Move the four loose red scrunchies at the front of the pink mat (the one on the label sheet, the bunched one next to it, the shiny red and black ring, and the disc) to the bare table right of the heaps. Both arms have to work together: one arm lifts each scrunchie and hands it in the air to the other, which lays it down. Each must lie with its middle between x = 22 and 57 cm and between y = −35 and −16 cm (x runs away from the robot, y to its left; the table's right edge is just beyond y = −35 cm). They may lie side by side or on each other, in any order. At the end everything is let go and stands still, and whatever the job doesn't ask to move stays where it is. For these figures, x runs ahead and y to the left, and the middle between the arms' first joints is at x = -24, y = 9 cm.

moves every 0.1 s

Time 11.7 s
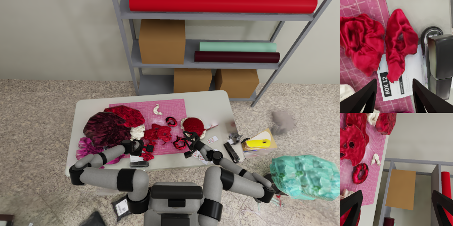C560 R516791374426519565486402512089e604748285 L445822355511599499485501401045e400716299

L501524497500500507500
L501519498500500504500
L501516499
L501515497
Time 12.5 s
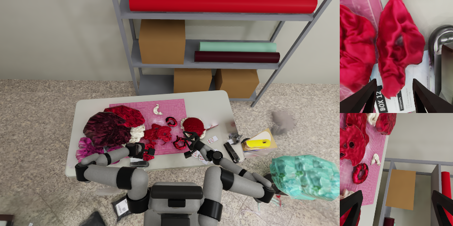C560 R516791374426519565486402512089e604748285 L444833355505600500485501401045e401724303

L502508499
L502508499500500501500
L502506499
L502503500
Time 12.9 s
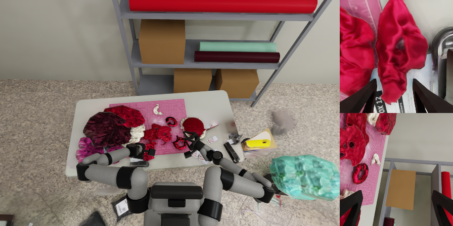C560 R516791374426519565486402512089e604748285 L445835355505600500484501401045e402725304

L501502499
L500502499
L501501499
L501501499
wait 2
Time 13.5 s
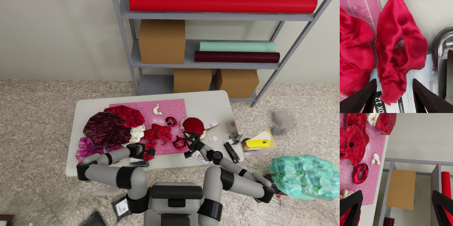C560 R516791374426519565486402512089e604748285 L445835355505600500485501401045e402726304

hold
L501501498
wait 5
R500500500500500500465 L500500502499500500467
R500500500500500500465 L500500504499500500467
R500500500500500500478 L501500502500500500479
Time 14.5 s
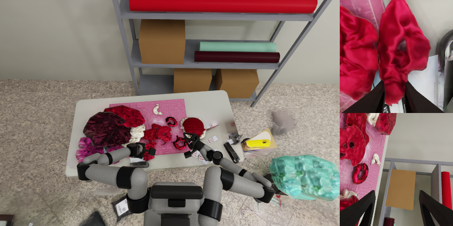C560 R516791374426519565486402512054e604748285 L445835356505600500485501401023e402726304

R500499500 L499500500499500500491
L499500500499500500491
L499500500499500500491
L499485499
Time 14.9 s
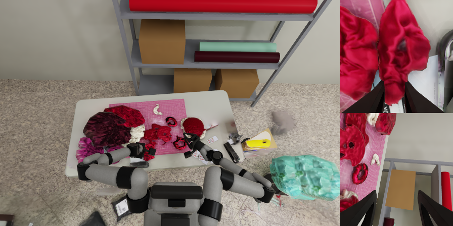C560 R516791374426519564486402512053e604748285 L445835355505600500485501401023e402725304

L499470499
L500473502
L502473510
L510471509499499499490
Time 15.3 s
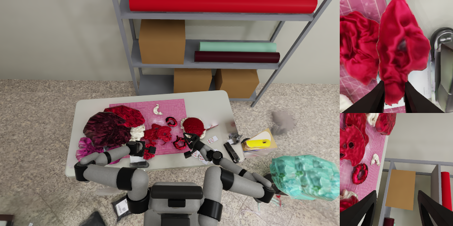C560 R516791374426519564486402512053e604748285 L447826356505600498485499401023e401721303

L515467512
L519473520500498498490
L524482522498497498490
L533486523498498497490
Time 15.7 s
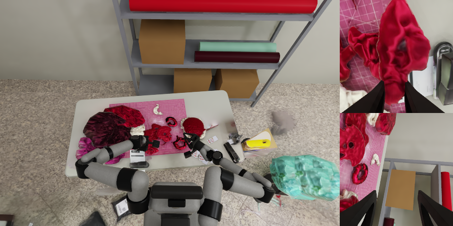C560 R516791374426519564486402512053e604748285 L455818362508600497488498401023e403720306

L521490516
L519490516499499499490
L522489519498498498490
L529485526498498497490
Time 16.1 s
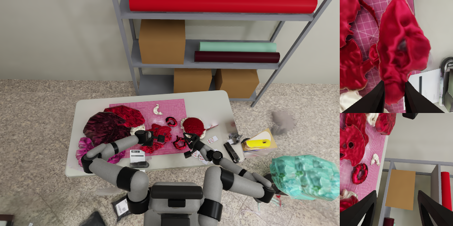C560 R516791374426519565486402512053e604748285 L463815369510599495491496401023e407723313

Re500505497 L522488517
Re500505497 L520490515499499499490
R500502499 L523489518498497499490
R500503499 L529486525498497498490
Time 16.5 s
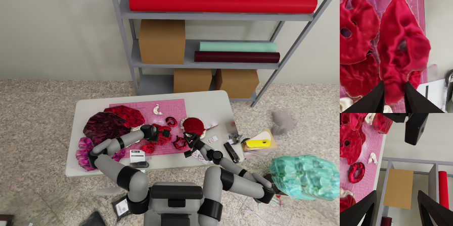C560 R516789374426517565486401510053e604748284 L472812375512599492494493400023e412726319

R500502499 L523487517
L520489515499499498490
L522489518498498498490
L529485525498497497490
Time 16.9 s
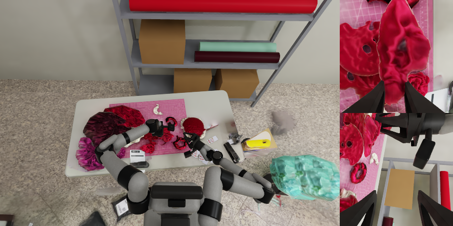C560 R516790374426518565486402511053e604749284 L478810381515599491496491400023e418728324

L524487515
R492504507 L516480510
R484508514 L512471510499499499490
R480508516 L512466513
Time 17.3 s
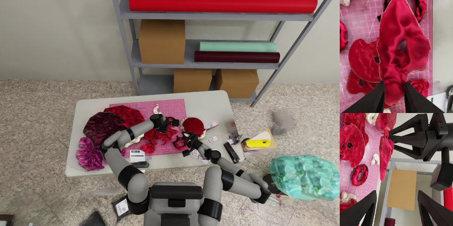C560 R513793377427519565486402513053e601755285 L487802386517598489498489401023e423727329

R480504516 L511475510
R481501514 L504490503
R484500513 L499498500
R488499509 L498499500
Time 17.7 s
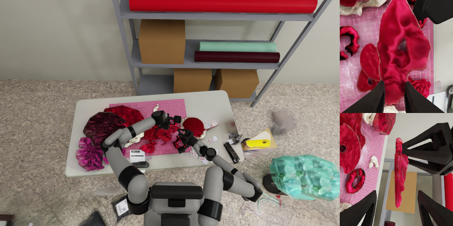C560 R507794383427518565487402512053e596763287 L489797388518598491497491400023e425725330

R490500507 L499499500
R491500506 L498498500
R492500506e492511502 L499498500
R493500505e493510502
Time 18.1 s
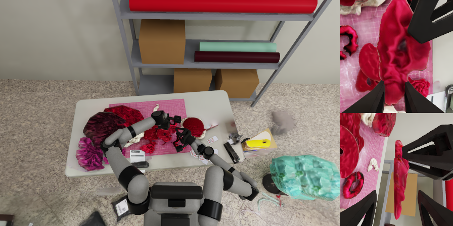C560 R504795384426518565487402512053e593766289 L489797388518598490498490400023e425725330

R494499505
R496502505
R495501504
R495500504
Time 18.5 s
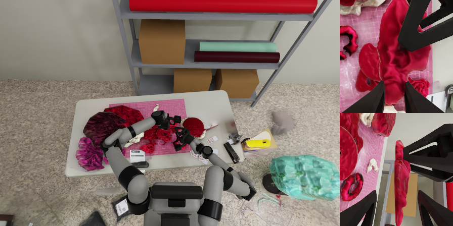C560 R502795386426518565487402513053e592768289 L489797388518598490498490401023e425725330

R497498503
R498498501
hold
hold
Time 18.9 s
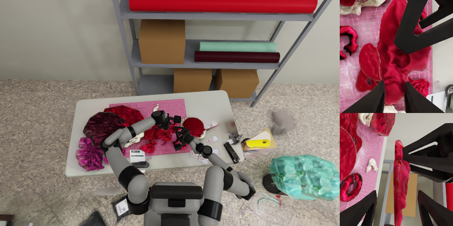C560 R502795387426518565487402512053e591769290 L489797388518598490498490401023e425725330

R499499500501499500460
R499499500501499500460
R500499501501500500460
R500499501501500500481
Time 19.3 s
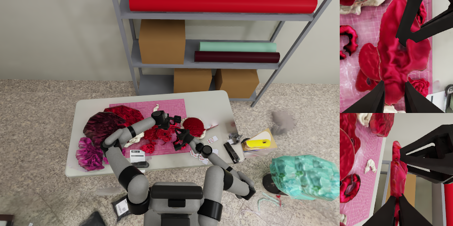C560 R502794387426517565487401511003e591769290 L489797388518598490498490401023e425725330

R501502501
R501502500
R501502500
R501502500
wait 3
L500500500499500500540
L500500500499500500540
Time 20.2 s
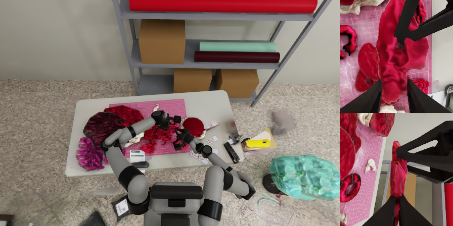C560 R502795387426517565487401511003e591769290 L489797388518598490498490401031e425725330

L499500500500499500540
R498496499 L500500501500500500539
R498500499 L499491502500500500526
R499504500 L497481503500500500513
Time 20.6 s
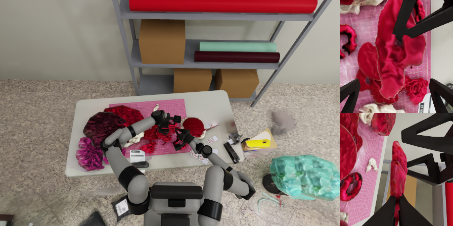C560 R502796387426518565486402511003e591769290 L489796388518598489498489401088e425724330

R514505499500501500498 L497477503
R528505498499502500498 L497478504
R524504497 L498488501
R524502507499506499498 L496495499
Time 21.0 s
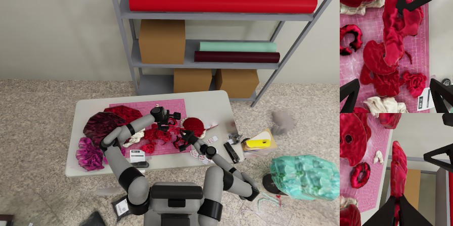C560 R510799387428521567484402513003e594766288 L488789389518598489498490401089e425720330

R525500515498509501498 L493499498
R531500520498511500498 L490500498
R532502522498512499498e502501496 L489500498
R533504522497512499498e500503496 L489501497500500499500
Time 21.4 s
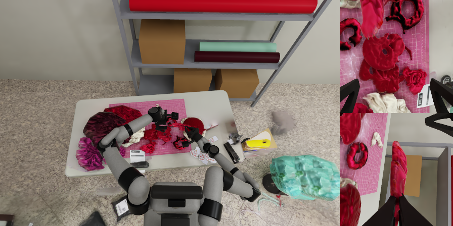C560 R521798394438521575487402517003e595765287 L484789389518598489498490401089e422719328

R532506521496512499498 L488502496
R531506522496512499498 L486505495501498499500
R532504523496513499498 L484509493
R532503523497513499498 L484510492501497499500
